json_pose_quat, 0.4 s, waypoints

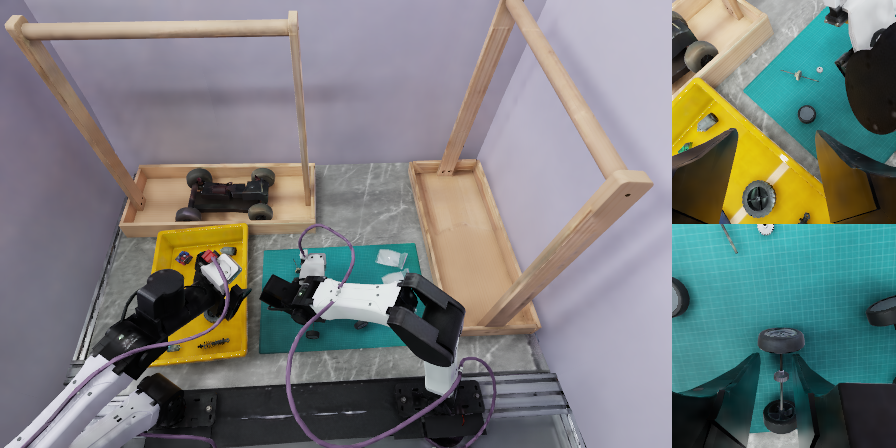R 222 -14 44, 56 -6 -83, -8 -100 2, 28. L 224 143 217, 71 -61 -36, -70 -69 -19, 66. Camera -156 -49 972, 57 -3 -82, -5 -100 1
{"right": {"position": [0.222, -0.014, 0.044], "rotation": [0.022, 0.955, -0.037, 0.294], "gripper": 0.028}, "left": {"position": [0.224, 0.143, 0.217], "rotation": [0.143, 0.738, -0.365, 0.549], "gripper": 0.066}}

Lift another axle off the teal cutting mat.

{"right": {"position": [0.221, -0.017, 0.033], "rotation": [0.021, 0.955, -0.037, 0.294]}}
